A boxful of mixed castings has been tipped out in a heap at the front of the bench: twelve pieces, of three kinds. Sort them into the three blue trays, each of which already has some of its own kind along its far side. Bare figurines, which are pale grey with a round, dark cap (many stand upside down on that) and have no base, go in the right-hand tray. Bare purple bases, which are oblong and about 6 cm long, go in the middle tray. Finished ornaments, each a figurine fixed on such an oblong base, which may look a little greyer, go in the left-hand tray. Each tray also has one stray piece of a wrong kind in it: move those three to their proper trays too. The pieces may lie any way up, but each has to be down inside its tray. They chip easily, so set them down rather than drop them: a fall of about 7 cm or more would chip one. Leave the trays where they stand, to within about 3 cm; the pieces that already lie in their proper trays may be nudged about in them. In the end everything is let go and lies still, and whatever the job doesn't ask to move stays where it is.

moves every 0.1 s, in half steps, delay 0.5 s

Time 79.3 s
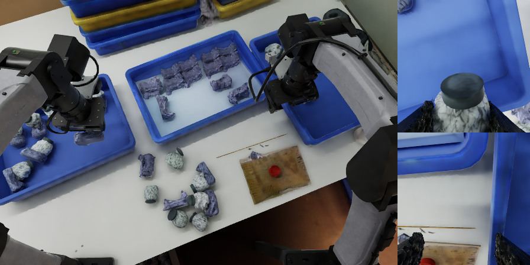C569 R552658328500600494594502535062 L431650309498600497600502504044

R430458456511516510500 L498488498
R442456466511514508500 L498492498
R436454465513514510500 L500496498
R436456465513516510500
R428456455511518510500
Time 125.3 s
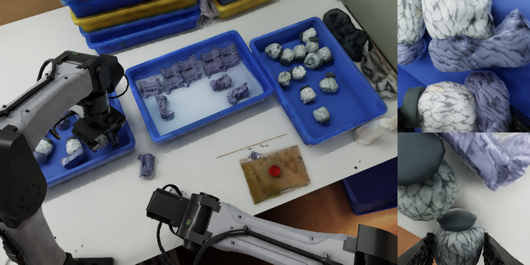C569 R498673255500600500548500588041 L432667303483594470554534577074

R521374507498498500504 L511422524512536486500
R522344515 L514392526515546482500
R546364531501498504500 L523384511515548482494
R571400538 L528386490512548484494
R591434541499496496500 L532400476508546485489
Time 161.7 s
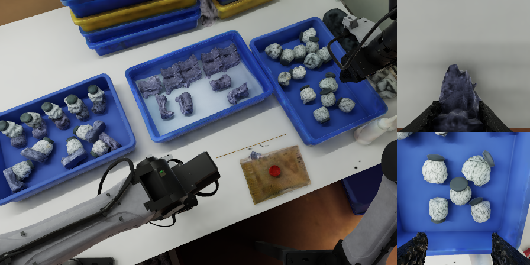C569 R593638341502599511589493544055 L482663264500600497594502535033

L490382515521512509500
L486396540525512512500
R502496502 L481424562524512514500
R502496502 L475458573522512517500
R500496502 L478484584519512521500
R500496502 L485502593519512521500
R500496502 L491506596522514519500
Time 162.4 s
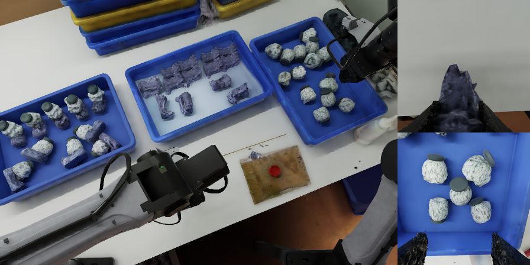C569 R593639341502599511589494544055 L488649268504600504595495532033

R502496502 L490502569518510515500
L498496574520510513500
L504494585523512509500
L510496602525512510500
L501500581521508509500
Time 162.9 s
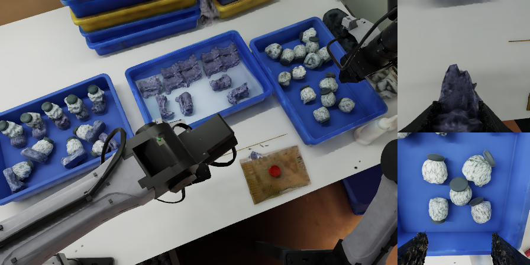C569 R593639341502599511589494544056 L489644283500599514596496526033

L504498583521508509500
L508496588523510509500
L511494605525510510500
L502498583523508509500
L502498583523508509500
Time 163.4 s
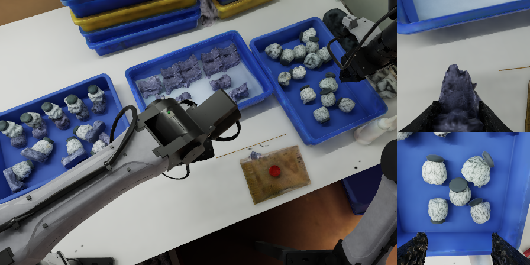C569 R593638342502599511589493544056 L490644296498598522598497521033

L506496588523510509500
L513494607527510510500
L506498586523506509500
L504498585523506509500
L506496588523508509500
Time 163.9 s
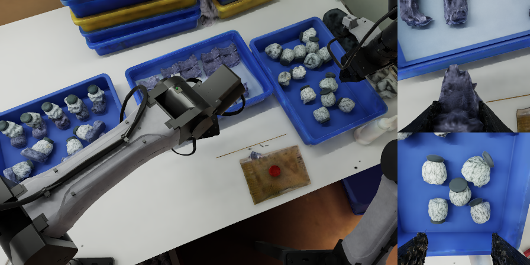C569 R593638342502599511589493544056 L493644308498596529599497516033

L513492607527508508500
L504496585523506509500
L501512581523506509500
L503526581523506509500
L509534594527508508500
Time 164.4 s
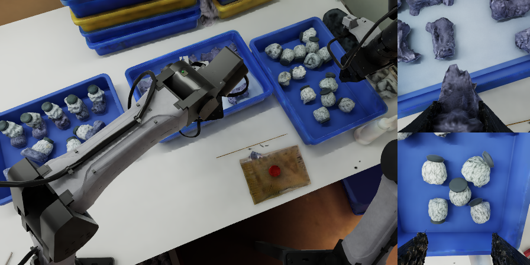C569 R593638342502599511589493544056 L497645321499593536599497511033

L506554584529508508500
L503566565531508508500
L499570546529506506500
L501564536528504504500
L505546539528502500500
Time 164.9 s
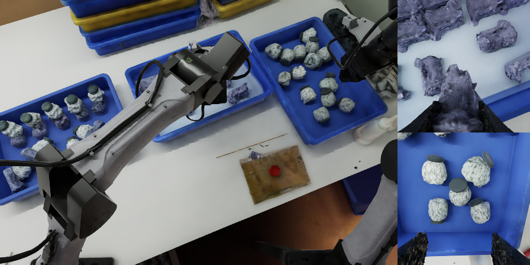C569 R593638342502599511589493544056 L499647334499590544600498505033

L507526537527500498500
L503520533522498499500
L499518524516498500500
L495516518512498502500
L494516513510498503516
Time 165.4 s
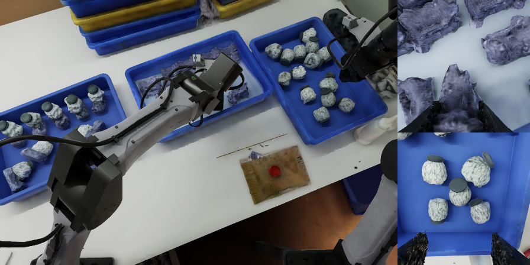C569 R593638342502599511589493544056 L499666340499587550600502499033

L492516511508498503516
L491516509505498505511
L491510509505498505500
L492482501501498504500
L493458489495498503500
